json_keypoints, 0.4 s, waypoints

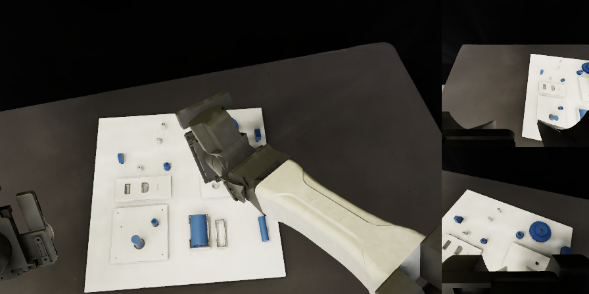R 447 -62 80, 67 13 -73, 22 -98 3, 33. L 336 252 210, 71 1 -70, -1 -100 -2, 74. Camera 146 -1 754, 44 -11 -89, -25 -97 -1
{"right": {"points": [365.9, -77.6, 167.2, 440.8, -36.2, 78.9, 452.4, -87.9, 80.4]}, "left": {"points": [250.8, 251.1, 294.3, 336.1, 205.1, 209.3, 336.6, 299.1, 210.9]}}

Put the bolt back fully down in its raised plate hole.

{"right": {"points": [322.2, 28.6, 178.8, 357.3, 93.6, 80.6, 392.0, 53.8, 80.8]}, "left": {"points": [250.7, 251.1, 294.2, 335.9, 205.1, 209.2, 336.4, 299.1, 210.7]}}
